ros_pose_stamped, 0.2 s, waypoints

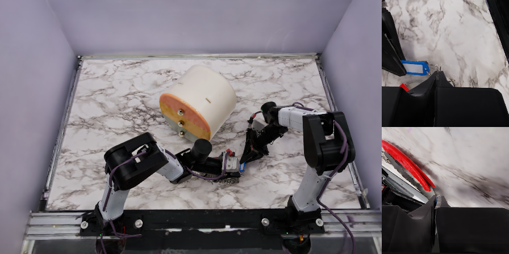R 224 -159 29, -18 61 -77, -15 -79 -59, 3. L 162 -132 44, -10 -96 -26, -99 12 -5, 3. Camera -164 38 965, 49 0 -87, -1 -100 0
right_pose: {position: {x: 0.2236, y: -0.1589, z: 0.0287}, orientation: {x: -0.940, y: 0.040, z: 0.110, w: 0.319}}
right_gripper: {position: 0.0034}
left_pose: {position: {x: 0.1620, y: -0.1316, z: 0.0444}, orientation: {x: 0.514, y: -0.604, z: 0.419, w: 0.442}}
left_gripper: {position: 0.0028}

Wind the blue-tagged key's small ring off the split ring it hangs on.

right_pose: {position: {x: 0.2204, y: -0.1576, z: 0.0430}, orientation: {x: -0.917, y: 0.020, z: 0.102, w: 0.386}}
right_gripper: {position: 0.0000}
left_pose: {position: {x: 0.1586, y: -0.1328, z: 0.0623}, orientation: {x: 0.462, y: -0.563, z: 0.460, w: 0.508}}
left_gripper: {position: 0.0000}
